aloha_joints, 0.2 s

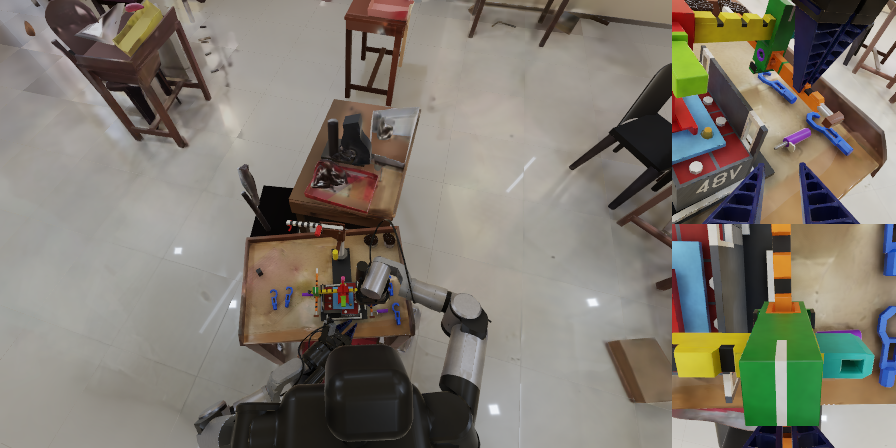R joints -75 -43 67 -91 -77 85 -27, 381 -107 126, 4 1 -100, 1 -100 -1, 8. L joints -5 39 -55 -117 -36 19 12, 315 -32 117, 67 -68 -29, -59 -73 35, 24. Camera 51 19 1338, 50 -1 -87, -4 -100 -2
[-0.096, 0.685, -0.952, -2.050, -0.620, 0.333, 0.211, 0.23, -1.317, -0.755, 1.162, -1.581, -1.347, 1.476, -0.468, 0.07]

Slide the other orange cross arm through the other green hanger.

[-0.096, 0.685, -0.952, -2.050, -0.620, 0.333, 0.211, 0.24, -1.321, -0.749, 1.161, -1.557, -1.349, 1.475, -0.484, 0.00]
